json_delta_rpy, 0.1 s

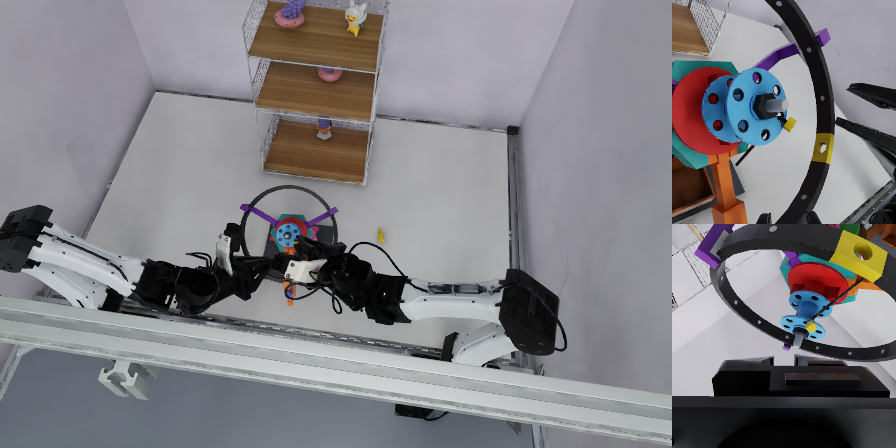R 152 -31 252, 64 74 -20, -54 26 -80, 18. L 114 36 218, 70 -66 -26, -48 -71 52, 14. Camera -390 -180 1202, 53 7 -84, 15 -99 1

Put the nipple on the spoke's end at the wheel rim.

{"right": {"position": {"x": -2.3, "y": -2.2, "z": 0.5}, "grip": 0.18}}
